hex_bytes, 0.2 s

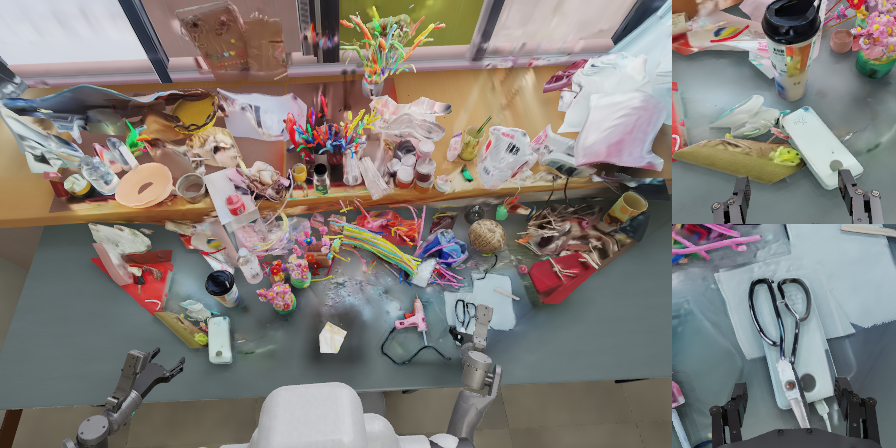R 413 1230 258, 25 81 54, 95 -9 -31, 72. L -464 1117 168, 27 59 76, 94 0 -33, 72. Camera 1323, 0 89 46, 100 0 0

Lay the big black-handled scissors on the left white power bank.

7DD7FE86D8167F8810184800800800800800800000
